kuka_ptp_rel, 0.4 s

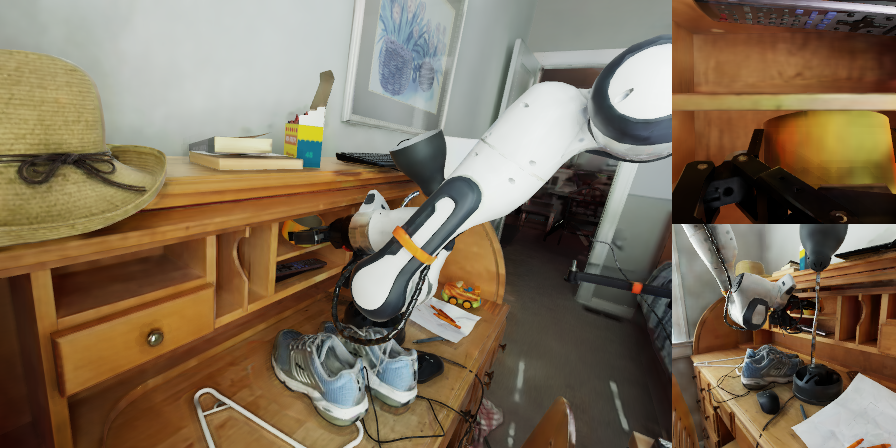R joints -18 44 11 -110 0 227 -9, 797 -119 436, 95 -12 -28, 13 99 0, 89. Camera 354 465 669, 50 -82 -27, -83 -54 11

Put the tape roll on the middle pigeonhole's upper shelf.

PTP_REL {A1 0.16, A2 0.82, A3 -0.07, A4 1.62, A5 -0.11, A6 -0.85, A7 -0.06}
GRIP(48.3)
